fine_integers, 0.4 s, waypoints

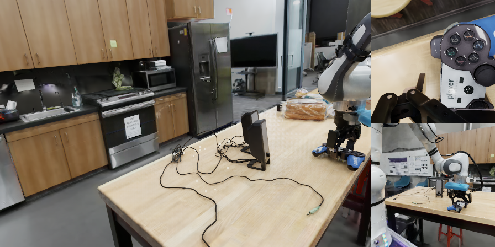R 404 -290 21, -1 0 -100, 11 99 0, 88. Camera 66 550 413, 81 -50 -30, -54 -84 -8
40427,-29008,2124,-1674,-31317,-9,8838

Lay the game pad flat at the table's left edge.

40340,-28955,2333,-1701,-31349,-43,8840
